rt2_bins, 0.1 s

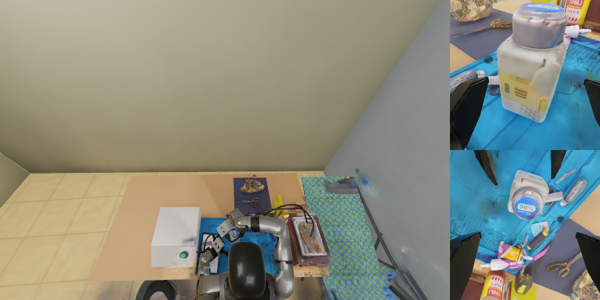R 246 26 173, 0 -2 -100, 85 53 -1, 81. L 225 52 58, 62 -77 -18, -78 -63 3, 81. Camera -54 64 1114, 66 2 -75, 1 -100 -1

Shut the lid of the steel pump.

0 128 128 129 128 128 128 0 125 130 130 128 129 132 0
